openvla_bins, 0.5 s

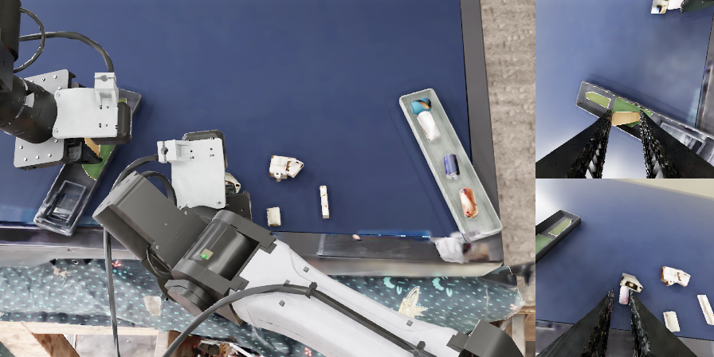R -62 20 926, 5 -36 93, 99 -9 -8, 23. L -203 -41 957, 42 25 87, 1 96 -28, 39. Camera 940, -5 -50 -87

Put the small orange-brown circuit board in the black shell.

128 128 129 127 127 128 63 129 133 136 128 128 128 95
